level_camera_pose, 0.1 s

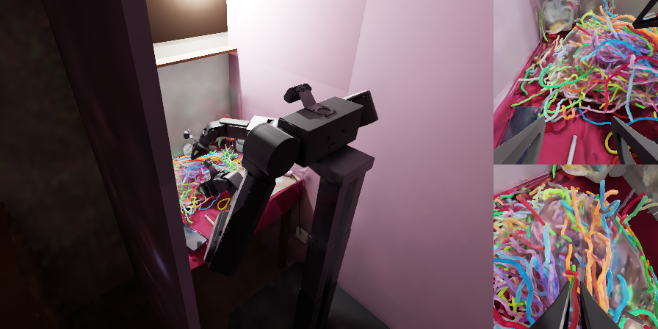R -259 789 1216, -61 78 -13, -22 0 98, 10. L -171 773 976, -68 54 50, 61 2 79, 69. Camera 944, 0 56 83, 100 0 0
R435697554439578487478500598010 L457693494432554550561502579069

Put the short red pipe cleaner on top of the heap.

R435698554441580486478500597023 L457693494432554550561502579070
